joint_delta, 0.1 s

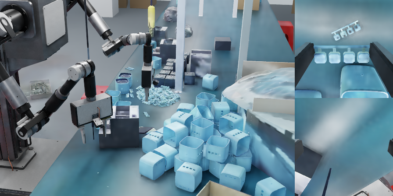R joints 119 -88 -72 -108 -8 137 21, 394 -412 112, 1 3 -100, -69 -72 -3, 82. L joints -132 -104 147 -73 -30 107 -69, 517 41 96, -1 -1 -100, 11 -99 1, 50. Camera 850 -1698 881, -17 90 -41, 98 19 0

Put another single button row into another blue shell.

L507506543449476516586496
